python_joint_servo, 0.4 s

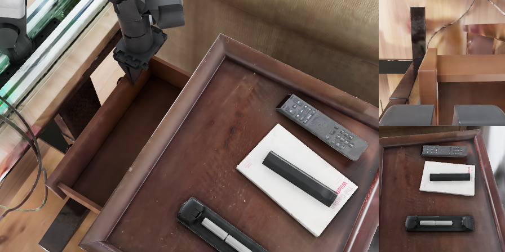R joints 40 108 35 -14 0 -52, 185 109 197, 3 2 -100, 100 3 3, 0. Camera 540 -226 1025, -22 34 -92, 85 53 0
arm.servo_j([0.696, 1.892, 0.610, -0.251, 0.003, -0.903])
arm.gripper.move(0.000)

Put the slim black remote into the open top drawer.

arm.servo_j([0.696, 1.902, 0.623, -0.258, 0.030, -0.909])
